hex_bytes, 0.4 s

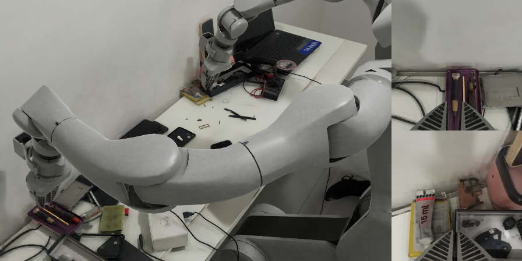R 33 885 1353, -23 93 30, 79 0 61, 2. L -393 816 720, -31 93 21, 56 0 83, 16. Camera 926, -1 63 78, 100 1 0

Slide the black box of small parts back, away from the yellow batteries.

7AA82C7E382C80478DFFF800800800800800800DA2
